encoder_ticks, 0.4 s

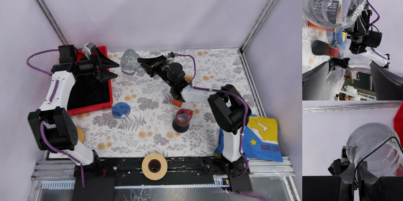R joints 35 116 70 51 -6 95, 443 81 270, 73 67 11, 3 13 -99, 6. L joints 8 95 80 -31 70 -42, 374 191 289, 37 -89 -27, 3 -28 96, 69. Camera -110 27 892, 48 1 -88, -1 -100 -2
2452,3365,2848,2628,1974,3130,6,2144,3133,2959,1699,2846,1569,69

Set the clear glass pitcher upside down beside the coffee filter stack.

2456,3357,2854,2676,1976,3139,0,2144,3133,2959,1699,2846,1569,70
